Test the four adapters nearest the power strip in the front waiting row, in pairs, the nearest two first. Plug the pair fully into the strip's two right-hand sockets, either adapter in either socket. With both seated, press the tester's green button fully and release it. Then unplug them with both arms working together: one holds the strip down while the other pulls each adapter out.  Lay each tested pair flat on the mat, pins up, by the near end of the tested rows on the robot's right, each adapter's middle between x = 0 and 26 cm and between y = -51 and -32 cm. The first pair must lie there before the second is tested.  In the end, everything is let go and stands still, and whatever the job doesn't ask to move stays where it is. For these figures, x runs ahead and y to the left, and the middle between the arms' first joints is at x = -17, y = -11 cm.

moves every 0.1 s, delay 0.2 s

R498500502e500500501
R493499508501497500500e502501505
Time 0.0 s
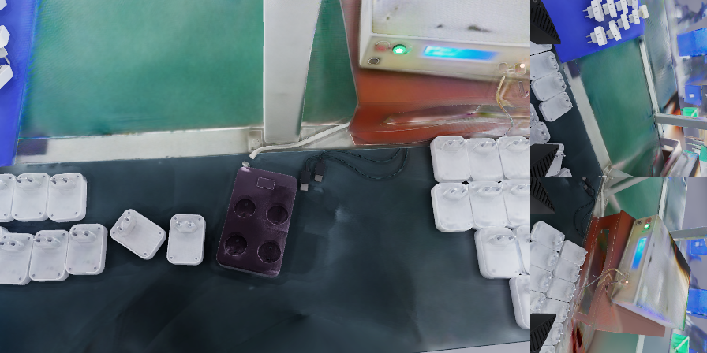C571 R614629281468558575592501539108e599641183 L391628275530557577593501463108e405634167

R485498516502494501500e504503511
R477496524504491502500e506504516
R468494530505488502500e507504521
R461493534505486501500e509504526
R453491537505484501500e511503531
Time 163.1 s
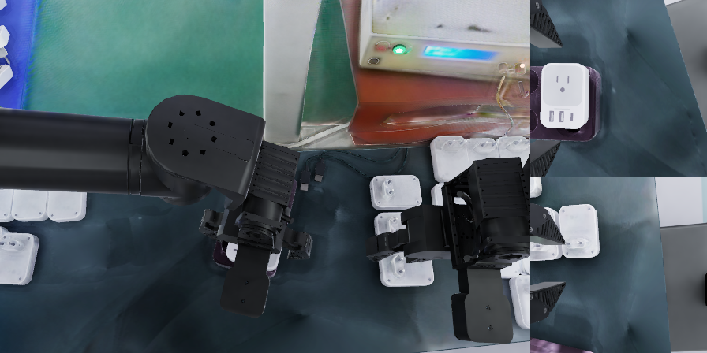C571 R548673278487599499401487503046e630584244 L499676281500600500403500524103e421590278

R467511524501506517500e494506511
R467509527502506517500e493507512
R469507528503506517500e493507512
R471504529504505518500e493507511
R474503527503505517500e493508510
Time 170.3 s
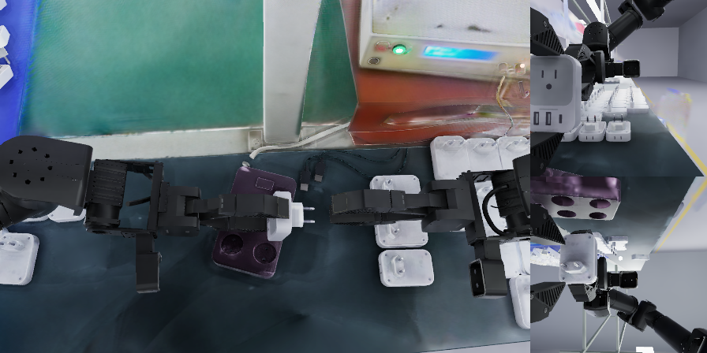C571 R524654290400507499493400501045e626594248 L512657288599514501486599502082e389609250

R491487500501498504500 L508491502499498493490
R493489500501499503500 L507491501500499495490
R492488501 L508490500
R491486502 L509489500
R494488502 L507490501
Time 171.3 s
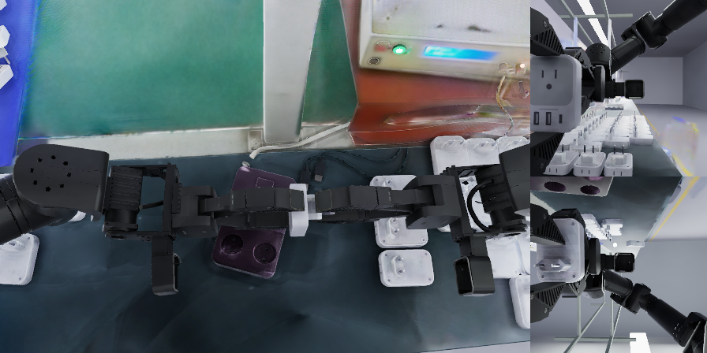C571 R517646289400501496499400501045e625594250 L518650288600500503500600500082e391612251

R500496501 L501497502
R500496502 L501497502
R500496502 L500498502
R500497501
R500498500
hold
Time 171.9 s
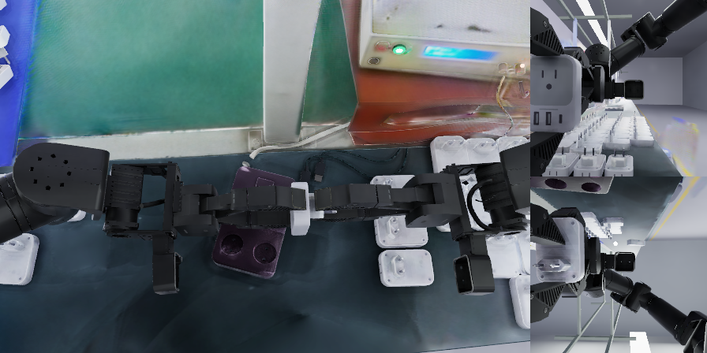C571 R517645289400501496499400500045e625594250 L518650289600500503500600501082e391612251

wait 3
R500500500500500500460
R500500500500500500460
R500500500500500500464
R500500500500500500483
R500500500500500500487
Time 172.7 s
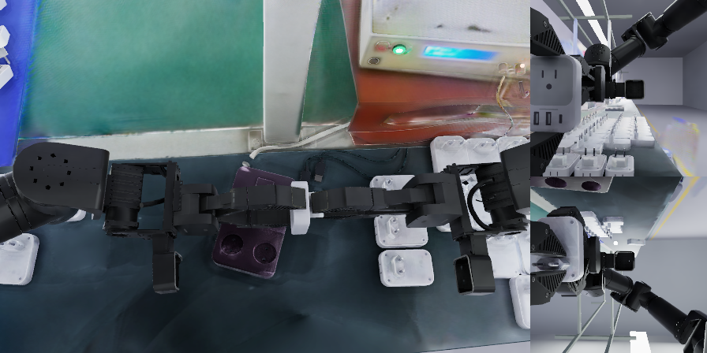C571 R517645289400500496500400500018e625594250 L518649289600500503500600501082e391612251

R500500500500500500487
R500500500500500500487
L500500499499500500521
L500500499499500500521
L499500499500500500519
L499501500500500501509
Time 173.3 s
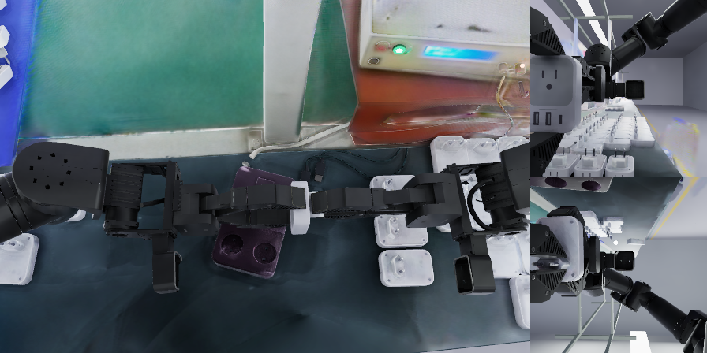C571 R517645289400500496500400500014e625594250 L518649289600500503500600500083e391612251

R506500500 L493501500
R512501499 L488500500
R514504497500500497490 L486501500
R512505495500500493490 L486501500
R511505492500500491490 L485501501
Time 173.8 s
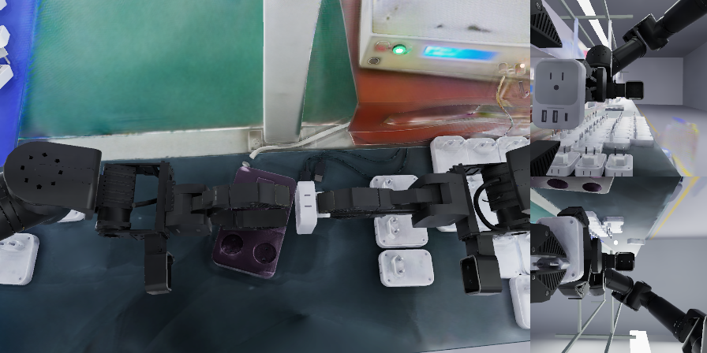C571 R520645289400501497499400500014e626593249 L515649289600500503500600500103e390611250

R510505490500500490490 L485501501
R509505490499500490490 L487502501
R508504491500500491490 L492502501
R508505490500500491490 L497502501
R508505490500500491490
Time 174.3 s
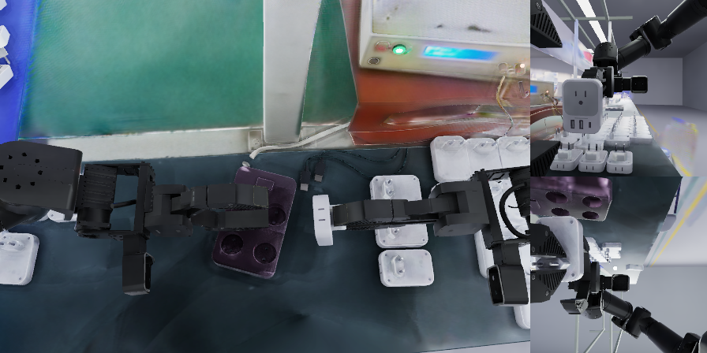C571 R525649285402517497483401500014e630590243 L509649288600500503500600500103e387609247

R509504490500500490490
R509504490500500490490
R508503491500500491490
R508504491500500491490
R508505491500500490490
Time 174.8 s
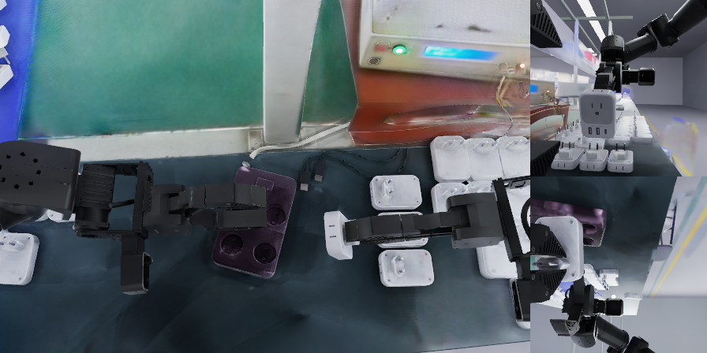C571 R530653280407537497463407499014e634587234 L508649289600500503500600500103e387609247

R508504491500500491490
R508504490500500491490
R509505490500500490490
R508504490500500491490
R507504491500500491490
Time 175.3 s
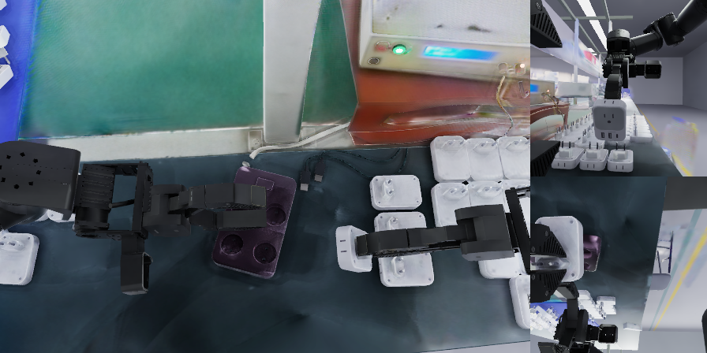C571 R535656277415552498448415499014e636585228 L508649289600500503500600500103e387609247

R508505490499500490490
R508504490500500491490
R508504490500499491490
R508505490500500490490
R507505491500500490490
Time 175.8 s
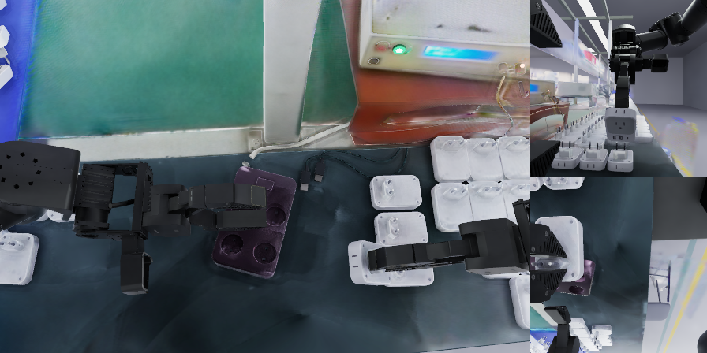C571 R541660272427568499432427499014e637584222 L508649289600500503500600500103e387609247

R507505490500500491490
R508505491500500491490
R508505491500500490490
R507505491500500490490
R507505489500500491490
